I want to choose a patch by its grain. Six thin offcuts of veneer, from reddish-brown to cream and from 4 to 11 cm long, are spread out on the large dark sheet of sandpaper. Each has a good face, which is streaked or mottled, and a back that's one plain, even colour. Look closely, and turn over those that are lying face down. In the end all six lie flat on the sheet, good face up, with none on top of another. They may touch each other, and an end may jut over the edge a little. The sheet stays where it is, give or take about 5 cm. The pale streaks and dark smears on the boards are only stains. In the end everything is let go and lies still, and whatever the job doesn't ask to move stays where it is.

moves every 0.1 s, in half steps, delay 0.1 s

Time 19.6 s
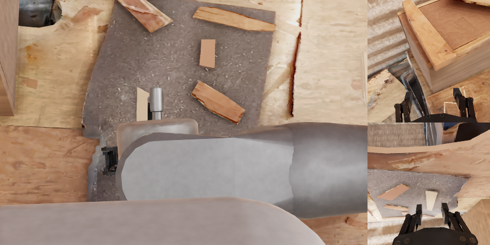C559 R490702364491585553401496490034e575638324 L386666373529559576594499465072e382662254

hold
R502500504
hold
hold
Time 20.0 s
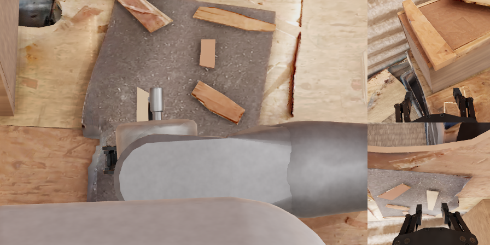C559 R490702364491584553401496490034e575636324 L386666373529559576594499465072e382662254

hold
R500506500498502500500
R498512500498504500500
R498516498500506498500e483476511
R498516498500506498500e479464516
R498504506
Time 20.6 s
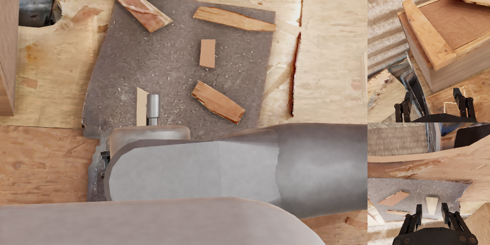C559 R490705363493585552400496494034e573635325 L386666373529559576594499465072e382662254

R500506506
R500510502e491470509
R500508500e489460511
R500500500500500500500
